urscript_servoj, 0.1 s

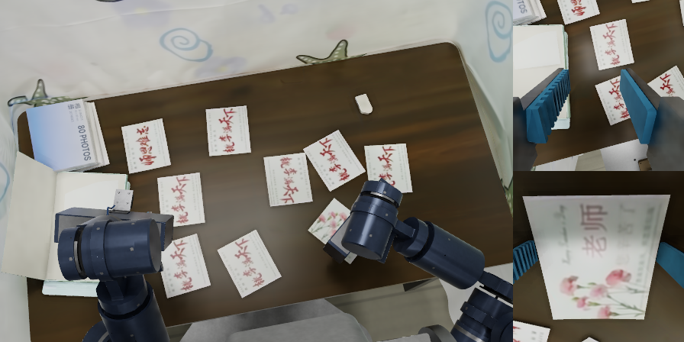R joints 117 -97 39 92 18 -113 18, 297 -203 13, 0 1 -100, -63 78 1, 92. L joints -105 -125 -64 124 -144 125 11, 354 192 228, 36 -10 -93, -26 -97 0, 37. Camera 82 31 1211, 31 -6 -95, -18 -98 0
servoj([2.0341, -1.7002, 0.6750, 1.5994, 0.3101, -1.9657, 0.3187]) # right
rq_move(0) # right
servoj([-1.8259, -2.1762, -1.1142, 2.1591, -2.5130, 2.1792, 0.1871]) # left
rq_move(152) # left

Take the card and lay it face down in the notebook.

servoj([2.0404, -1.7027, 0.6798, 1.5904, 0.3188, -1.9689, 0.3165]) # right
rq_move(13) # right
servoj([-1.8207, -2.1787, -1.1031, 2.1542, -2.5103, 2.1720, 0.1774]) # left
rq_move(154) # left
